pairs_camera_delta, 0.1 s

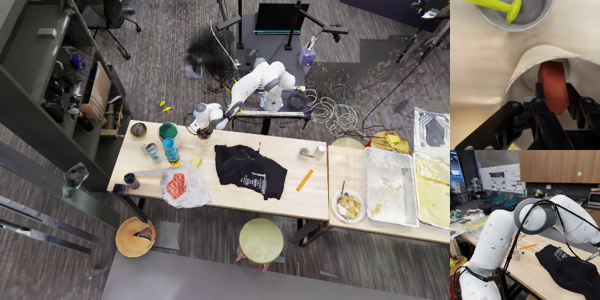R -151 -105 2105, 0 47 88, 99 9 -5, 28. Camera 1897, 0 -47 -88

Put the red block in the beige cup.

position x=+0 y=+1 z=+1 rotation rx=-0.4 ry=+0.2 rz=+0.0 grip=-27
